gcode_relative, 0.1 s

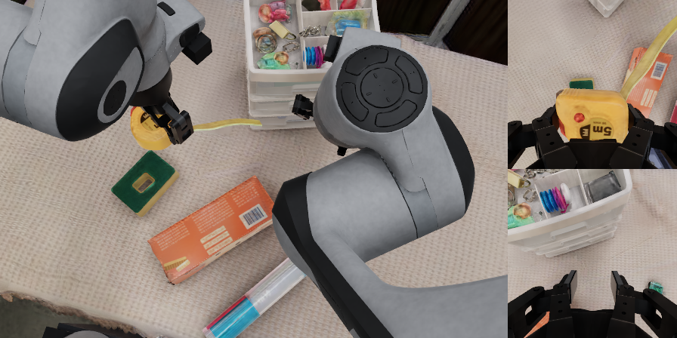R 446 -70 224, 37 0 -93, -4 -100 -2, 40. L 381 181 246, 0 1 -100, -51 -86 -1, 70. Camera 131 -15 843, 33 7 -94, 22 -98 0

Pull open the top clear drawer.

T1 G91 G1 X3.1 Y3.1 Z-3.0 A-0.2 B-0.5 C2.1 S36.3
T2 G91 G1 X-1.0 Y2.3 Z1.8 A-0.1 B0.0 C2.0 S29.6
